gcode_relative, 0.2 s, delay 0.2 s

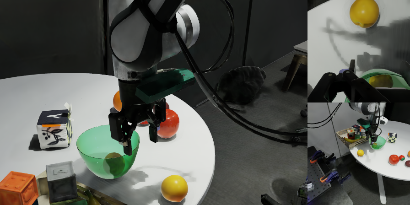R 559 -64 106, -9 3 -100, 32 95 0, 74. Camera 197 559 576, 42 -79 -45, -88 -47 0

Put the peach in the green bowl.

G91 G1 X-16.9 Y2.4 Z-7.7 A-0.1 B-0.9 C1.1 S80.8
